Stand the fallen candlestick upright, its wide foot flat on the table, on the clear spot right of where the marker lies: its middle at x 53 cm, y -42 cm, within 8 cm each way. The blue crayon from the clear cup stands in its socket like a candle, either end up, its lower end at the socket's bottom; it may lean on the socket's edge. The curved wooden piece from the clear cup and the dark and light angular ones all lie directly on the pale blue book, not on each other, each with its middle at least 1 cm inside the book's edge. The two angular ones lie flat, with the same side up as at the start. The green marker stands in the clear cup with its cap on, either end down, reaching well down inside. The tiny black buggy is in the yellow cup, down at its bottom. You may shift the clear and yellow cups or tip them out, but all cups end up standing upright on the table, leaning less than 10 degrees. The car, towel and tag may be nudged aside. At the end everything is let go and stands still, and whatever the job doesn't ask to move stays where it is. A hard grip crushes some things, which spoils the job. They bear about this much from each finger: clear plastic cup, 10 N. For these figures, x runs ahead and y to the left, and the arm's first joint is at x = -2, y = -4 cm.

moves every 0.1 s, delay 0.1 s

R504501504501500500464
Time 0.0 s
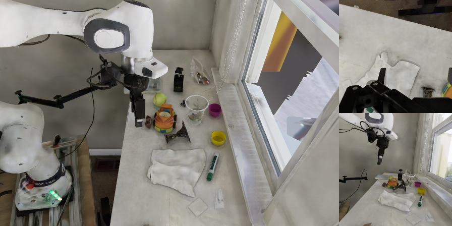C545 R473635375492596475474523594088e363562363

R509502508502500499464
R522505520506501498467
R535507532510501496477
R549513546514502495486
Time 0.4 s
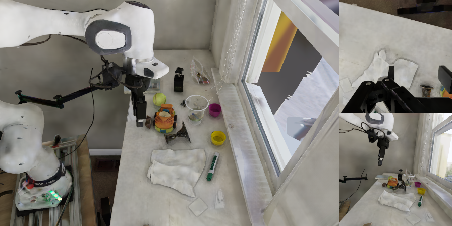C545 R476636378494597478473520594057e366562363

R560519554516503495495
R560522553515504495500
R557524549514504496500
R545519537511504498500
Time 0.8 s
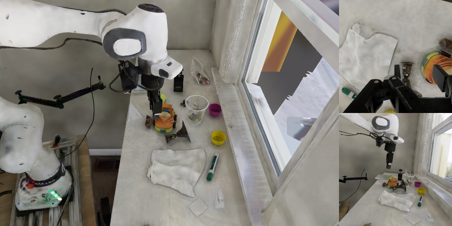C545 R491643393499600493475507597052e376561365

R534512527508503498500
R522504516505503499500
R513498510504503499500
R508496507503502499500
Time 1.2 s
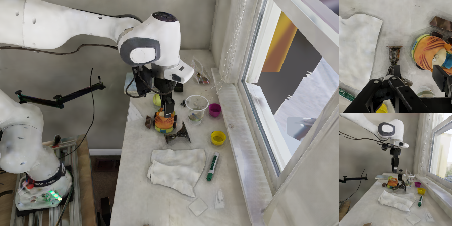C545 R497647399499600498476502597052e383560367

R506495506502502499500
R505496505
R505496505
R504497504
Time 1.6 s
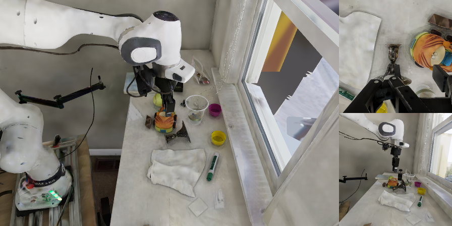C545 R498646400500600499477501597052e384560367

R503499503
R502500502
hold
hold
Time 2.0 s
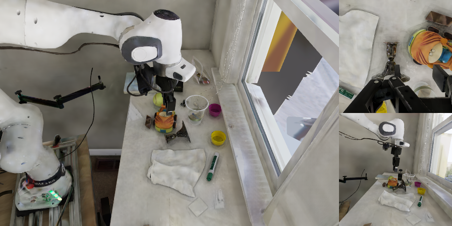C545 R499646401500600500478500598052e384560367

hold
hold
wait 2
R500499498501500496500
R500499496501500493500
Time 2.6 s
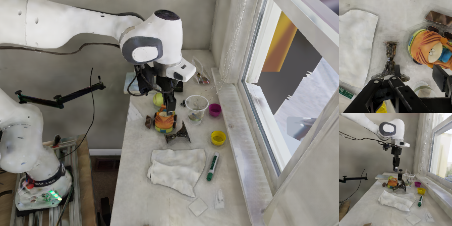C545 R499646401501600500478500598052e384560367

R499504491503501484500
R494510486504501476500
R489524478505501465500
R483536472506501458500
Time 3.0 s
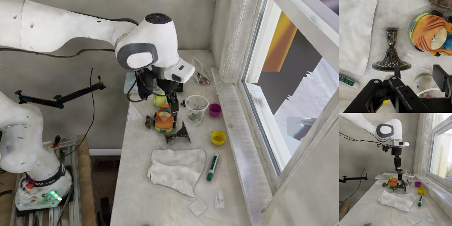C545 R505647400521598506479499598052e378561365

R478547470505501458500
R475554469504501460500
R482555476502500469500
R491553483500499478500
